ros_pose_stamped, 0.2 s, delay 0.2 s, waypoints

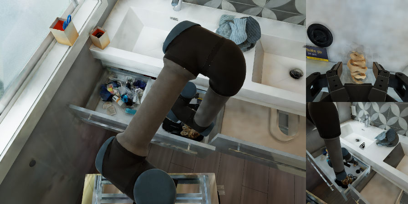R 552 -10 -217, 37 1 -93, -17 98 -6, 60. Camera -12 -7 814, 41 15 -90, 31 -95 -2
pose: {position: {x: 0.5515, y: -0.0103, z: -0.2172}, orientation: {x: -0.092, y: 0.977, z: -0.015, w: 0.190}}
gripper: {position: 0.0597}

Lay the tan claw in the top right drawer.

pose: {position: {x: 0.5519, y: -0.0104, z: -0.2181}, orientation: {x: -0.096, y: 0.977, z: -0.014, w: 0.190}}
gripper: {position: 0.0185}
